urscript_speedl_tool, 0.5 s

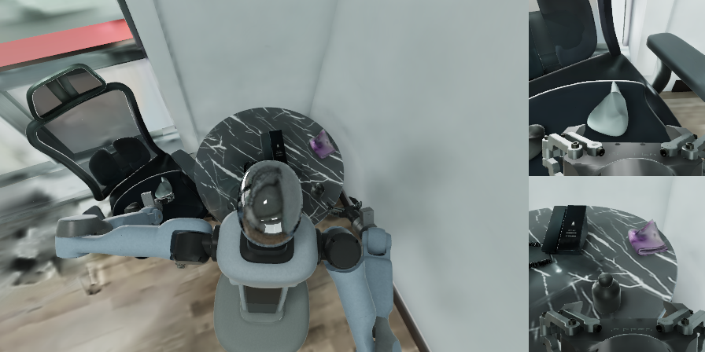R 346 1128 481, -22 58 78, 96 1 26, 103. L -517 1319 582, -17 72 67, 96 -2 27, 103. Camera 1282, 1 88 47, 100 -1 0

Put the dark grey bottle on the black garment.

speedl(in_tool([0.000, 0.000, 0.000, 0.00, 0.00, 0.00]), a=5) # right
rq_move(0) # right
speedl(in_tool([0.028, 0.135, -0.043, -0.23, 0.00, 0.22]), a=5) # left
rq_move(0) # left
